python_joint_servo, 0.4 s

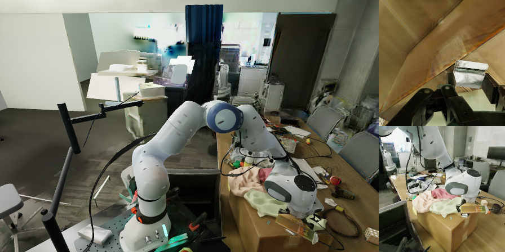R joints -15 40 -22 -113 57 153 -93, 505 -385 282, 24 2 -97, -20 98 -3, 41. Camera -234 -537 1097, 56 70 -44, 78 -62 0
arm.servo_j([-0.270, 0.703, -0.386, -1.964, 0.991, 2.671, -1.628])
arm.gripper.move(0.041)

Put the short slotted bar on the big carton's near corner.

arm.servo_j([-0.279, 0.713, -0.376, -1.959, 1.000, 2.678, -1.636])
arm.gripper.move(0.001)
